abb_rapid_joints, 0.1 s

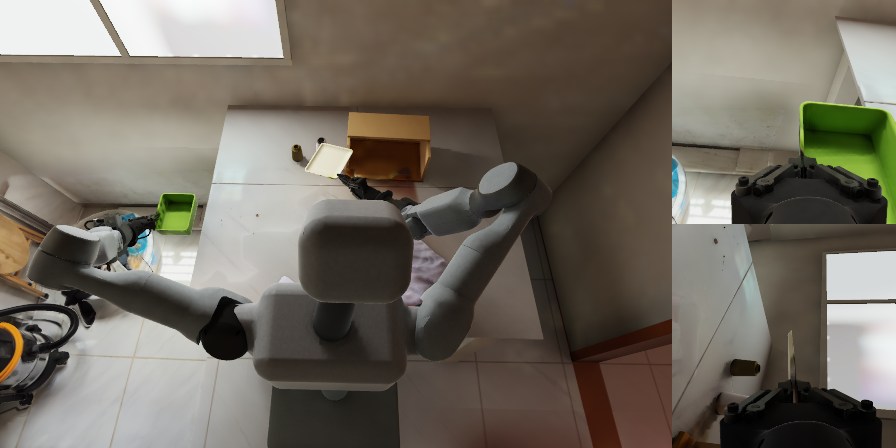R joints 58 56 -133 113 17 -8 48, 550 -9 195, 66 73 -18, 10 15 98, 6. L joints 93 28 3 -81 -124 -13 28, 466 623 62, 74 -9 -66, 0 -99 14, 2. Camera -189 -18 1244, 47 1 -88, 2 -100 0
T_ROB_R: MoveAbsJ [57.5,56.4,-133.2,113.4,17.2,-7.8,47.6], vmax, fine, tool0;
T_ROB_R: g_MoveTo 5.9;
T_ROB_L: MoveAbsJ [92.7,27.6,2.8,-81.1,-123.9,-12.9,27.7], vmax, fine, tool0;
T_ROB_L: g_MoveTo 2.5;

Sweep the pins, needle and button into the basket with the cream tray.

T_ROB_R: MoveAbsJ [47.8,55.0,-124.6,114.3,9.4,-7.5,41.8], vmax, fine, tool0;
T_ROB_R: g_MoveTo 0.0;
T_ROB_L: g_MoveTo 0.0;
